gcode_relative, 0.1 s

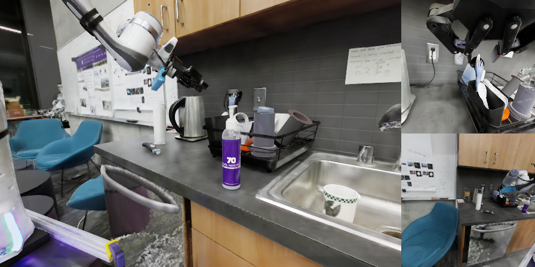R 558 -276 269, 52 -64 -57, -67 -72 19, 47. Camera -172 -570 240, 90 38 -19, 38 -92 -3

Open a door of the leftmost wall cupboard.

G91 G1 X0.5 Y14.9 Z17.5 A0.0 B-0.9 C-0.3 S41.9
